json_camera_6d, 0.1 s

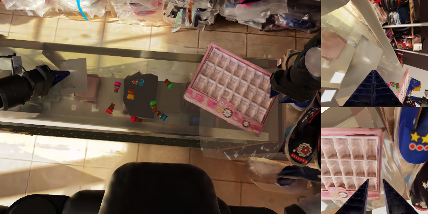R 365 -27 825, -4 24 97, 88 47 -8, 30. L -315 -114 879, 54 -41 74, 48 -56 -67, 3. Camera 875, 0 -20 -98
{"right": {"position": [0.365, -0.027, 0.825], "rotation": [0.474, -0.851, 0.227, 0.880, 0.469, -0.077], "gripper": 0.030}, "left": {"position": [-0.315, -0.114, 0.879], "rotation": [-0.691, -0.716, 0.102, 0.484, -0.563, -0.670], "gripper": 0.003}}

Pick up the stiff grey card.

{"right": {"position": [0.368, -0.026, 0.826], "rotation": [0.481, -0.845, 0.232, 0.876, 0.475, -0.087], "gripper": 0.029}, "left": {"position": [-0.315, -0.115, 0.882], "rotation": [-0.697, -0.708, 0.113, 0.474, -0.573, -0.668], "gripper": 0.000}}
